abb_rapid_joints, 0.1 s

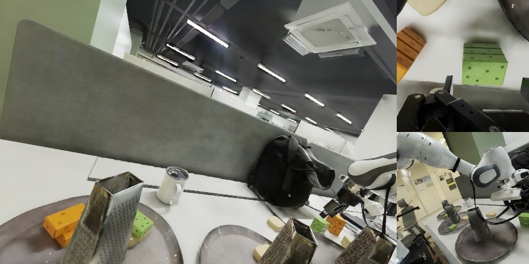R joints -45 51 11 -87 -2 148 -41, 625 -430 85, 23 -3 -97, -5 100 -4, 86. Camera 312 513 346, 88 -45 -16, -37 -86 36
MoveAbsJ [-45.0,51.4,11.2,-86.5,-1.8,148.0,-40.8], vmax, fine, tool0;
g_MoveTo 85.6;

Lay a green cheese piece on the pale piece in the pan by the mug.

MoveAbsJ [-45.6,52.8,12.1,-83.5,-0.9,144.8,-41.2], vmax, fine, tool0;
g_MoveTo 85.3;
